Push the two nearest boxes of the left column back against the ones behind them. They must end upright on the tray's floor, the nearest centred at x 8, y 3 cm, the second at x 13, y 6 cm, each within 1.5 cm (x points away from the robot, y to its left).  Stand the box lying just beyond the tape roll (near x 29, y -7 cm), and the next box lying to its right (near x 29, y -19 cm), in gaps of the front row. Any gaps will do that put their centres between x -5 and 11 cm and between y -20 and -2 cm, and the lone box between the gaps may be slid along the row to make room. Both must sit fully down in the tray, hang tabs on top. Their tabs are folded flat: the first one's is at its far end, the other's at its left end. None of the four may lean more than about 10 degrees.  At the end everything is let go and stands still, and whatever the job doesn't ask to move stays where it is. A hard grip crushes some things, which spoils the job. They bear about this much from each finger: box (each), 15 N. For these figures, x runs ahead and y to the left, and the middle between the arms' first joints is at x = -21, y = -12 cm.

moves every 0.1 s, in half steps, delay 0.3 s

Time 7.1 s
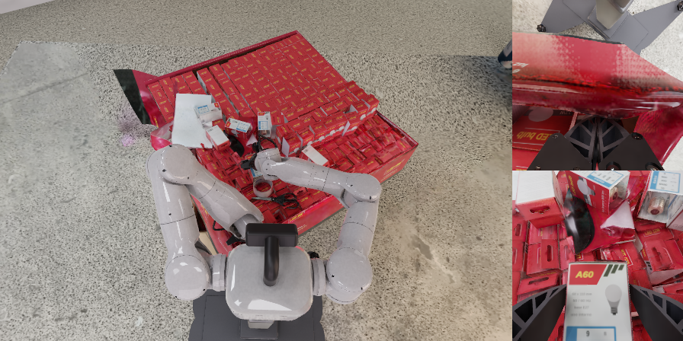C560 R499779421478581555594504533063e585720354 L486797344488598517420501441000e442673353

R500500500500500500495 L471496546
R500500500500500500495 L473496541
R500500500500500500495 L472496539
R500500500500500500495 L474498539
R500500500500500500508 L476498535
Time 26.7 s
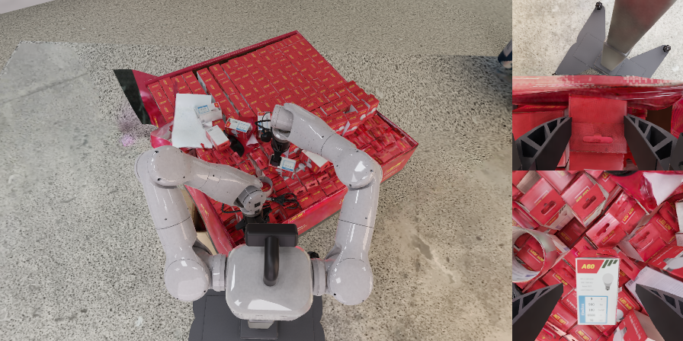C560 R525764417495600504528497596082e572681353 L501788346509598485414500449057e439667348

R500512500500500498495 L500502498500500502514
R500526500500502498495 L500502498500500502507
R500538496498502498495 L500494500
R500540496498502498495e489508505 L502488500
R498538498498500500495e484504504 L502478502
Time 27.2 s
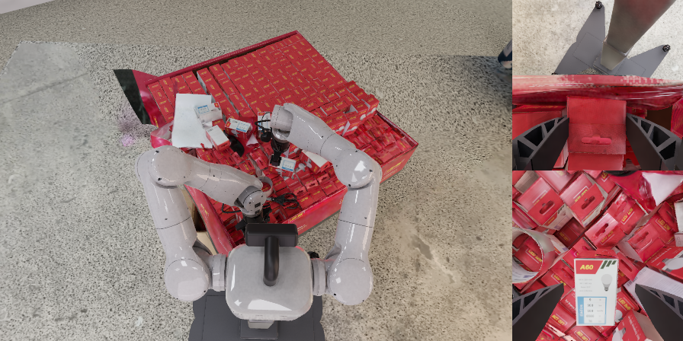C560 R525766418496600505528496596078e571682353 L501789346509598485414500449066e439667348

R502536502500500498495 L500472502
R502532502500500498495 L500458504
R500530496498500500495 L502448502
R500518498500500500495 L501438512504504496500
R500506498500500500495e488490497 L496434521505506493500
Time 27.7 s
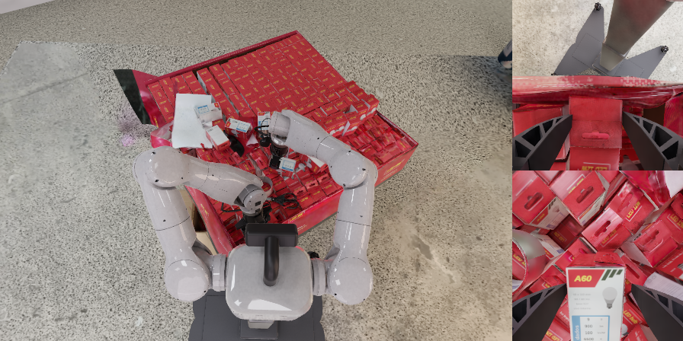C560 R525775418497600504529497596070e569684355 L500784345508598484414499449064e436665345

R500500498498500500495e485484496 L490438537507508489500
R504500500500500498495 L487444546508510485500
R502502500500500500495 L484450554510510483500
R500500498500500500495 L484450554510512481500
R500502498500500500495 L482452554510510481500
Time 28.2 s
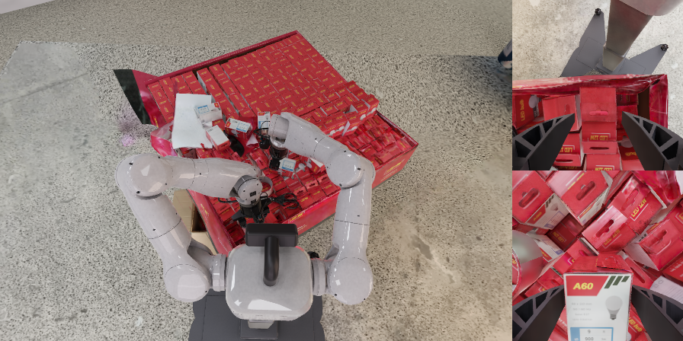C560 R525777418497600504529497596062e567684355 L499769350515598486411507455064e427661337

R500502498500500500495e485486496 L482452554510510483500
R502500500500500500495e483484496 L482452554510510483500
R504500502500500498495 L484452554510510481500
R500500500500500500495 L482452554510510481500
R498500500500500500508 L482452554510512483500
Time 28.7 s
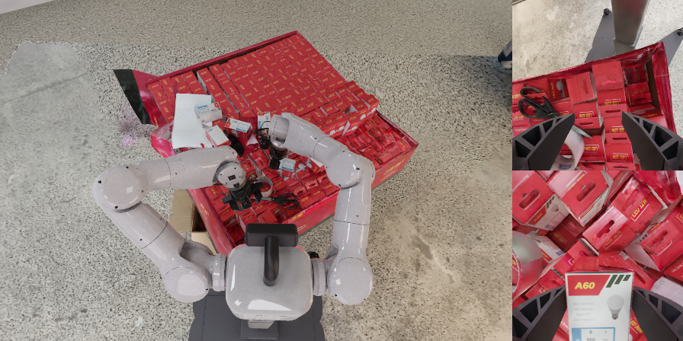C560 R525777417497600504529497596058e566683355 L495758362529595490409525468064e414665330

R496488500 L482452554510512483500
R494476503 L482454552510510483500
R495450505e480464484 L482456552508510483500
R496430504e479454478 L484454552508512481500
R503438508 L490472535507506489500
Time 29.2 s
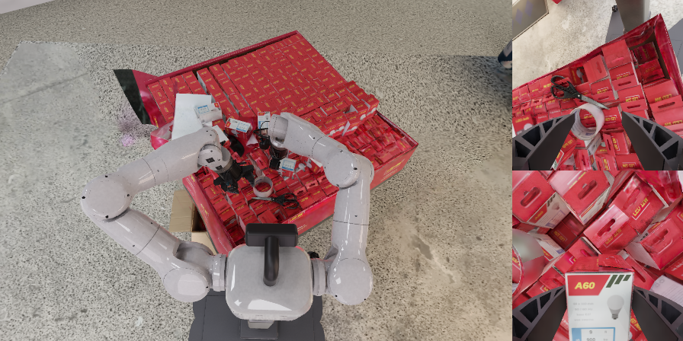C560 R524775417497600504528497596058e565681354 L490747375543590492411541481064e407670326

R505462505 L496490517
R504478502 L500496504
R504480502 L500494504
R504484502 L500494504e492514503
R502484502e487482491 L500496502e493516505
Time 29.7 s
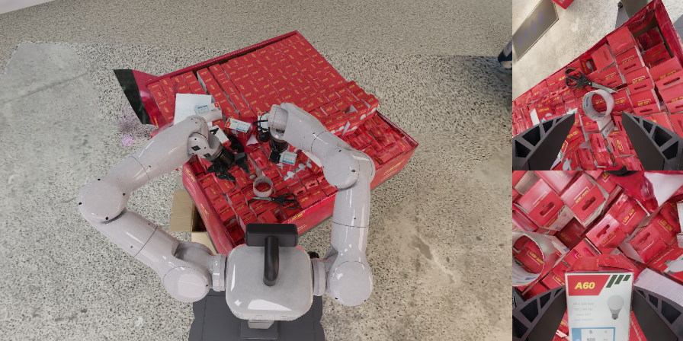C560 R524764417497600504528497596058e562675351 L488741381550586493414549487064e404673326

R502486502e485482490 L502498502500500496500
R504486504 L500498502
R504486502 L500496504
R502488502 L500496504
R502494502
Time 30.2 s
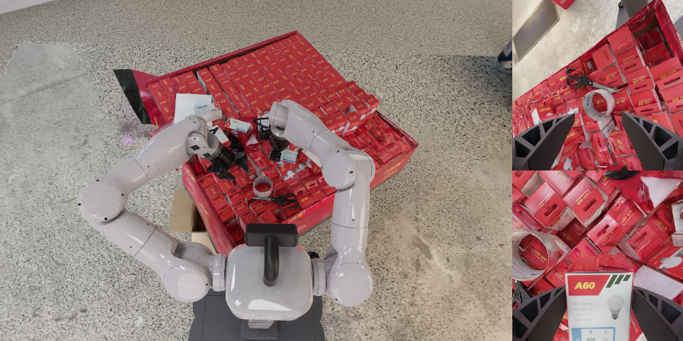C560 R525761417497600504529497596058e561672350 L488741382551586493414550487064e404675326

hold
hold
hold
R491496489501496512500 L500500500500500500509
R477494477501492522500 L500500500500500500508
R472490465501490530500 L500500500500500500505
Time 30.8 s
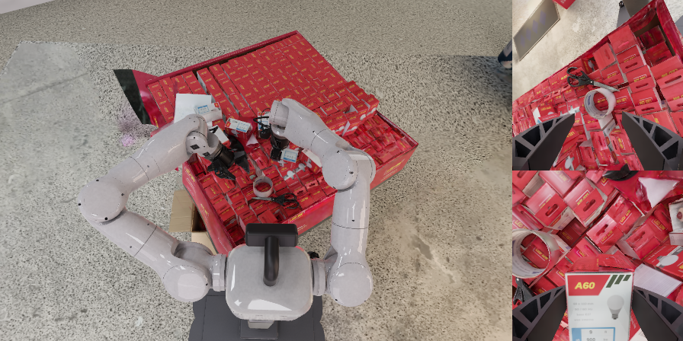C560 R525760417497600504529497596058e563671348 L488740382551586493414550488064e404674326

R465488460502488536500
R465486456500486538500
R465488458500486536500
R465488458500486536500 Le494512503
R465488456500486538500 Le494514503
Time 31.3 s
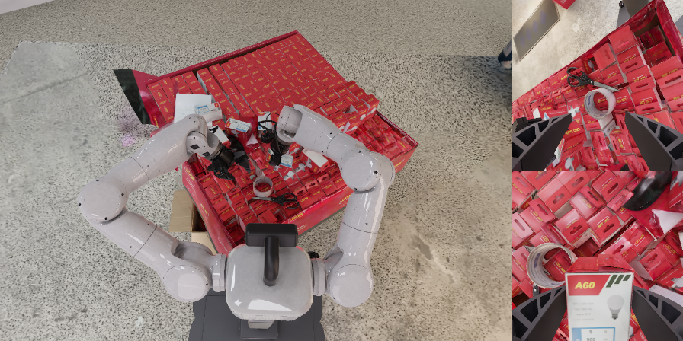C560 R517758409471596504518502598058e576669345 L488740382551586493414550488072e403675326

R465490458500488538500
R465492456500488536500
R465490456500486536500
R465488456500486538500
R467490458500488536500e548546494
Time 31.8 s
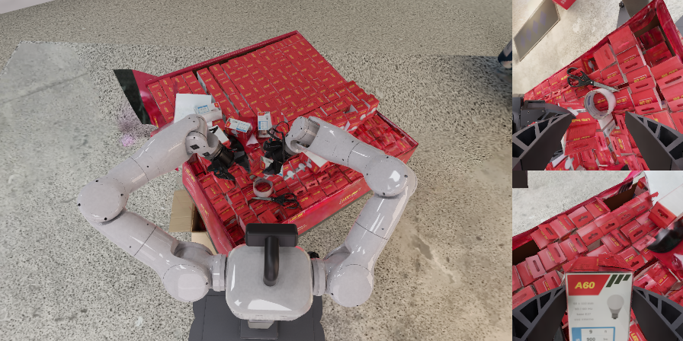C560 R508755398441581499504504600058e591674342 L488741382551586493414550488072e403676327

R467490458500488536500
R465486460500488536500
R468486466500488530500 Le494512503
R482490480500494518500 Le494514503
R484484488499498510500
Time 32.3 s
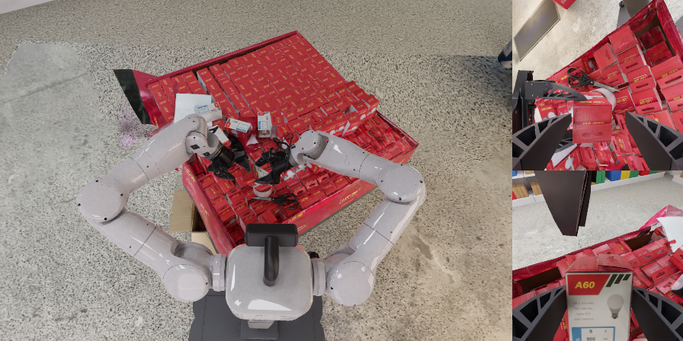C560 R498752387419558491490502600058e600682341 L488740382551586493414550488072e403676327

R483478492501498508500
R481478492501498506500
R487484493500498504500
R489486495
R490486497
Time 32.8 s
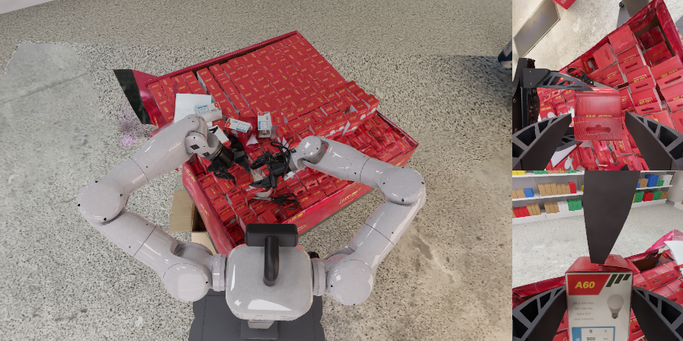C560 R494748384414549488486500599058e602685341 L488741382551586493414550488072e402678327

R490486497
R492488497
R494488499
R492488499 Le494512503
R494490499 Le494514503
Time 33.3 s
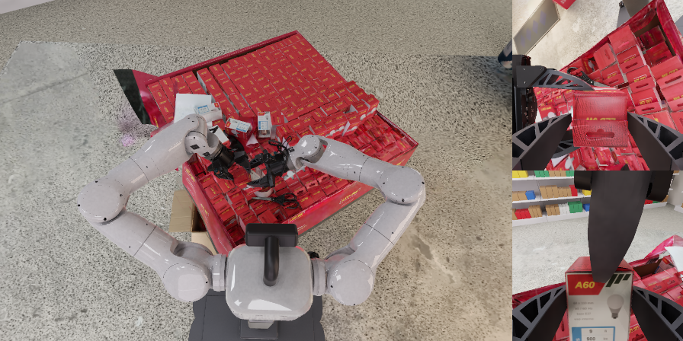C560 R492745383413548488486500599058e602684341 L488740382551586493414550488072e402678327

R496494498
R498496500
hold
hold
hold
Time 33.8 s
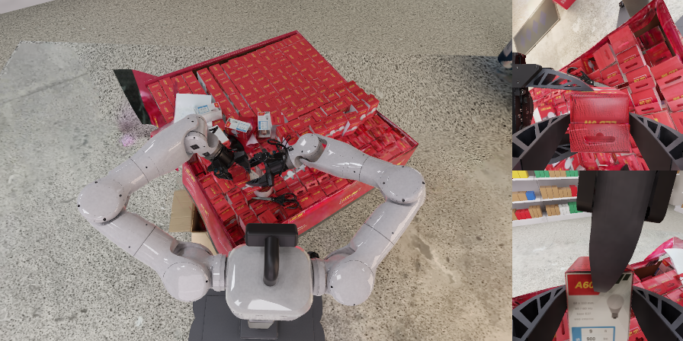C560 R491743383413548488486500599058e601684341 L488741382551586493414550487072e402679328

hold
hold
hold
L498500500500500500495
L500500500500500500495
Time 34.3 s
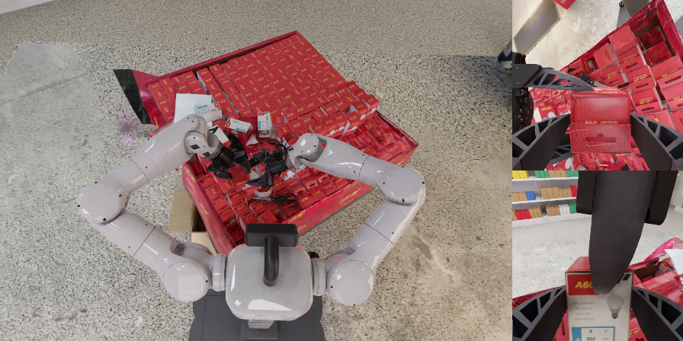C560 R491743383413548488486500599058e601684341 L488740382551586493414550488072e402680328

L500500500500500500494
L500500500500500500494
L500500500500500500494
L500500500500500500494
L500500500500500500494
L500500500500500500494
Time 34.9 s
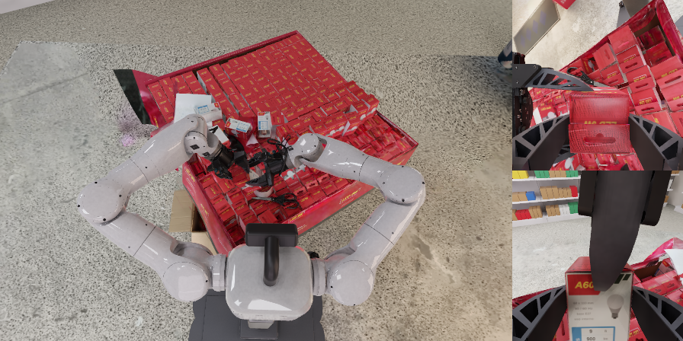C560 R491743383413548488486500599058e601684341 L488740382551586493414550488062e401680328

L502500498500500500494
L502500498500500500494
L502500500500500500495
L500500500500500500494
L500500498500500500495
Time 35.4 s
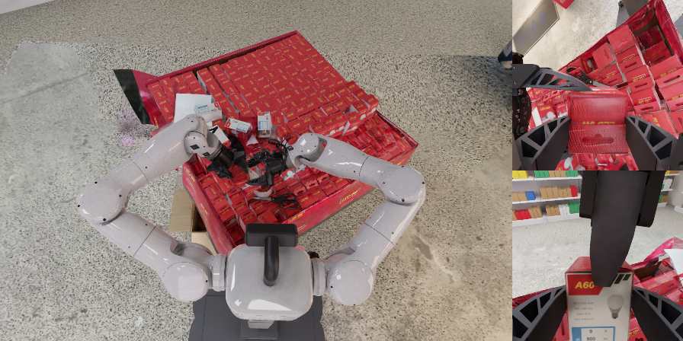C560 R491743383413548488486500599058e601684341 L488741382551586494414550487056e401680328

L500500498500500500495
L500500500500500500507
hold
hold
hold
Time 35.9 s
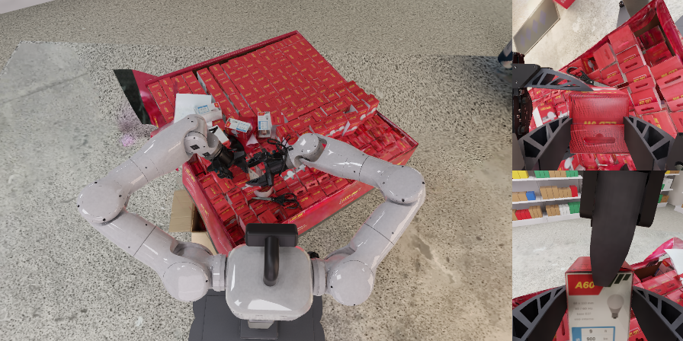C560 R491743383413548488486500599058e601684340 L488741382551586493414550487054e401680328

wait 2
R525486503500500500532
R551472506500500500532
R560470513500502500520
R544478513 L497508474497494508500
R529482509 L494516448492488517500
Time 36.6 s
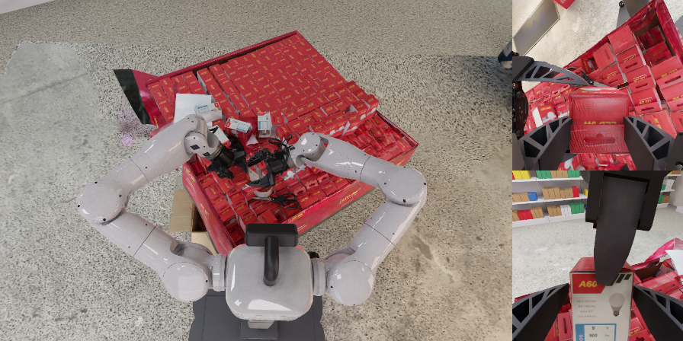C560 R495740383413548486484500599086e603683339 L488741382551586493414550487054e401679327

R525480505 L494516432490486521500
R527478507 L494516430490484521500
R523482507 L495514442492488517500
R523482507 L493516442492488519500
R525482505 L492518434491486523500
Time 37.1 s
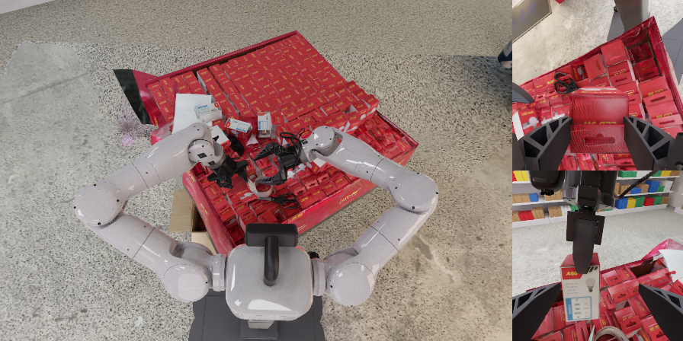C560 R503734384413548487485500599089e607682334 L487744370539592492410536474054e401677325

R521482506 L495516440492490519500
R519486506 L495516442494488519500
R519486504 L492518434490484521500
R517488504 L493516440492488519500
R511494505 L494524446494490519500e526462497
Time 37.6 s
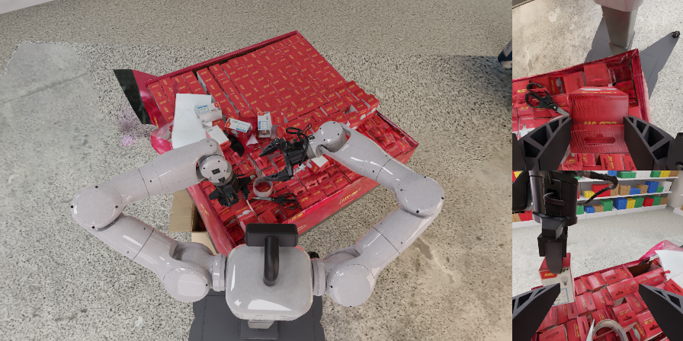C560 R507729385413548487485500599089e609681332 L486749356525596489410518460054e403672323

R506500503 L495532440492488519500e532460500
R504502502 L495526454494492515500
R504502502 L499540474499496508500
R504502502 L504560485
R504502502 L502562482
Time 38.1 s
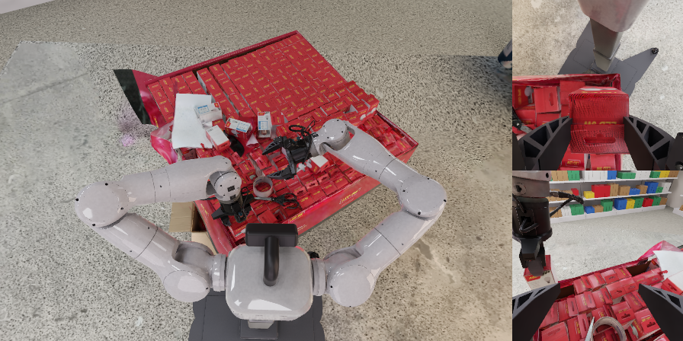C560 R509728385413548487485499599089e610681331 L484755341511598484413501450054e408666323

L500564486
L501572490
L499564488
L499558488
L501554492
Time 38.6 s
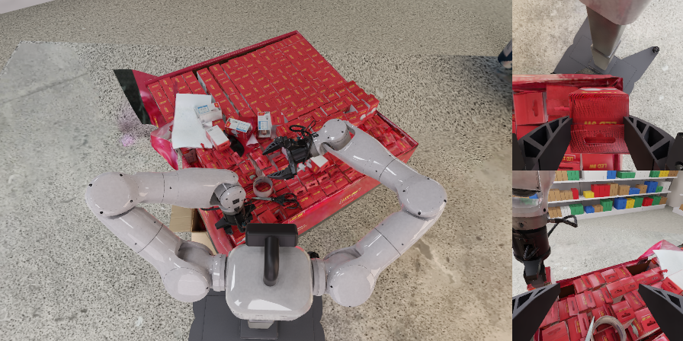C560 R509728386413548487486500599089e610681331 L486770340510598486414502449054e412667330

L499550490
L499538492
L499530494
L502526498
L502522498
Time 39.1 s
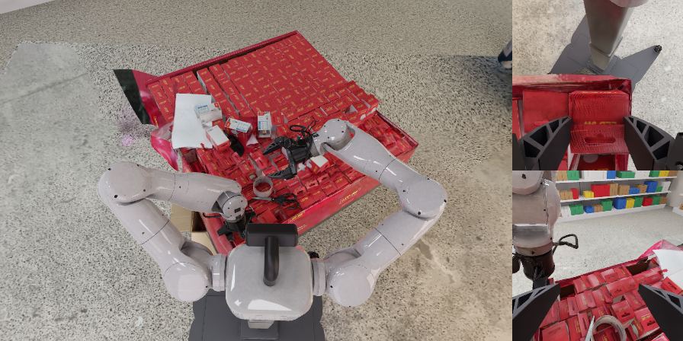C560 R509728386413548487486500599089e610681331 L486782338510598485414501449054e416671337

L500518500
L500514500
L502512502
L504512502
L504512504
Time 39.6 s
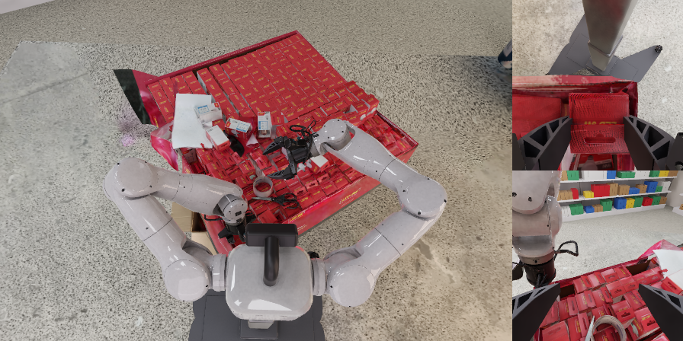C560 R509728386413548487486500599089e610681331 L486787338509598484414500449054e418673341

L504510502
L502506502
hold
hold
hold
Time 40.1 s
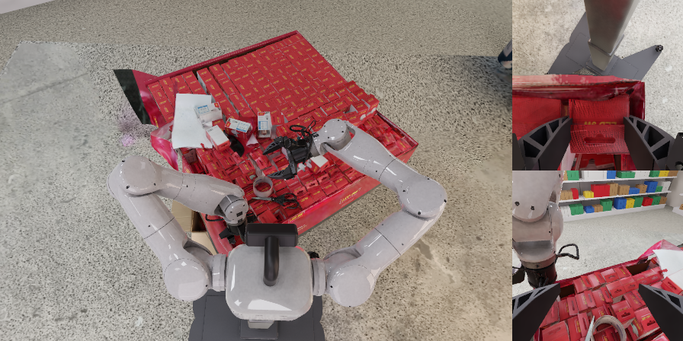C560 R509728386413548487486500599089e610681331 L487789338509598485414500449054e419674342

L502502500500500500514
L502502500500500500508
hold
hold
hold
hold
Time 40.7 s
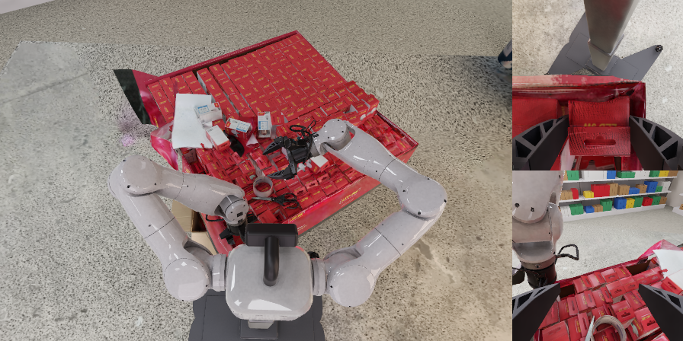C560 R509728386413548487486500599089e610681331 L487789338509598484414500449063e420674343

hold
L500492500
L500482500
L500458500
L500440500
L496422515
L493412523
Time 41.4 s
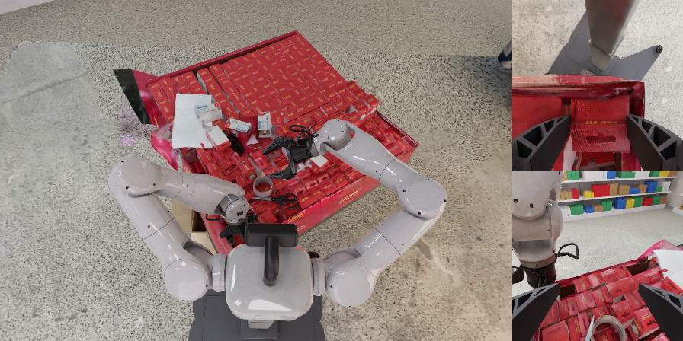C560 R509728386413548487486500599089e610681331 L487786338509598484414499449062e418672340

L489408544
L484410556
L484422554
L487432546
L493460525
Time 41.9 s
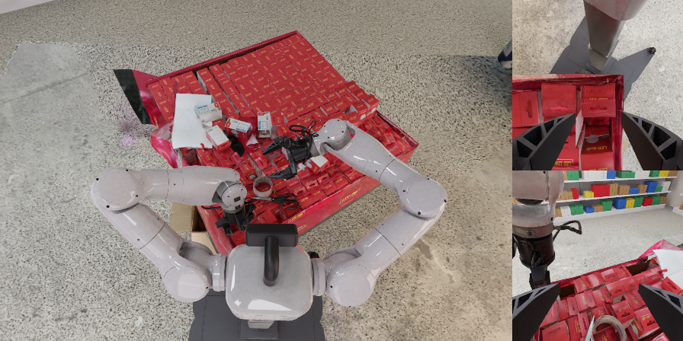C560 R509728386413548487486500599089e610681331 L484765344508598483414499450062e412667330

L497486512
hold
hold
hold
hold
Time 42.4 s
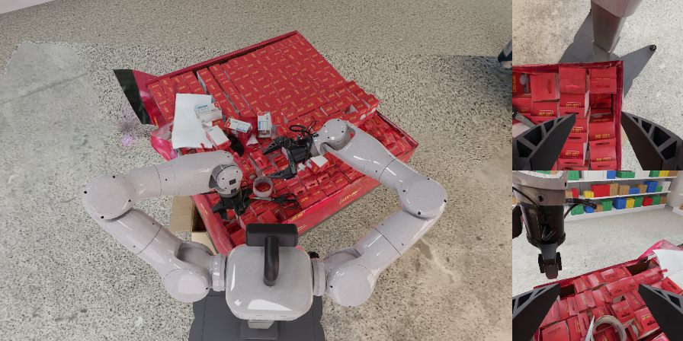C560 R509728386413548487486500599089e610681331 L483757350509598485414500449062e410666326

hold
hold
hold
hold
hold
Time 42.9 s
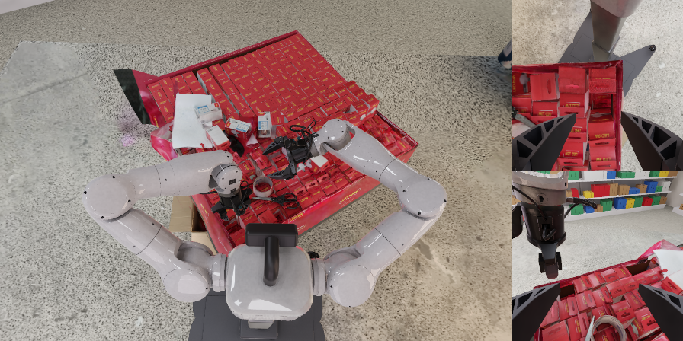C560 R509728386413548487486500599089e610681331 L482757350509598484414500449062e410666326

hold
hold
hold
hold
hold
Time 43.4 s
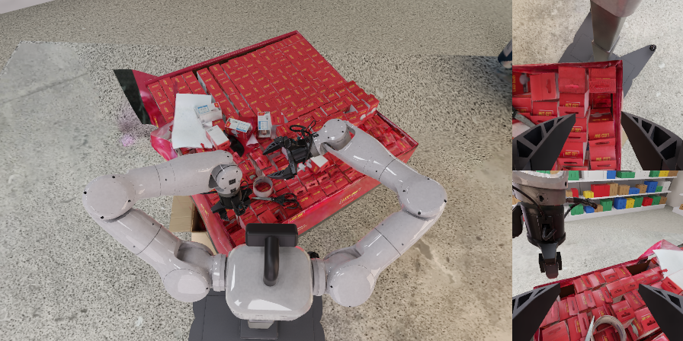C560 R509728386413548487486500599089e610681331 L482757350509598485414500449062e410666326

done
